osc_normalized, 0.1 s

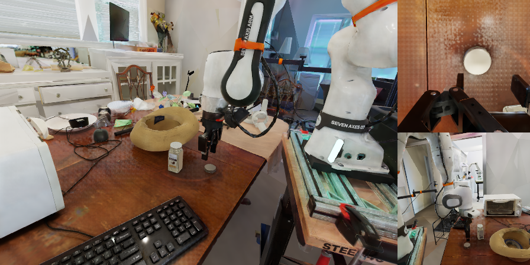R 381 68 68, 0 0 -100, 22 98 0, 62. Camera 264 665 421, 24 -88 -41, -95 -30 8

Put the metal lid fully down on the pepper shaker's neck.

[-0.009, -0.005, -0.015, 0.000, 0.000, 0.000, -0.40]
